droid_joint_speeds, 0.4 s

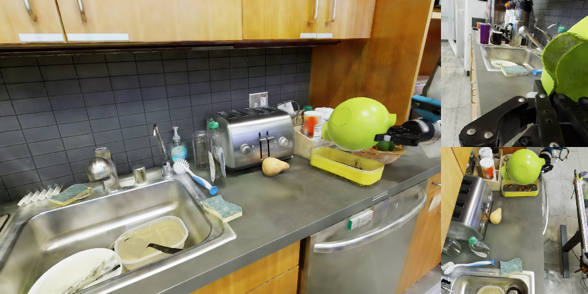R joints -43 27 -13 -125 57 69 11, 369 -141 167, 28 96 -2, 95 -27 12, 5. Camera -4 573 403, 85 -41 -34, -45 -89 -6

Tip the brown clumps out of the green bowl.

[-0.01, 0.00, 0.00, 0.00, 0.00, 0.00, 0.00, 1.00]
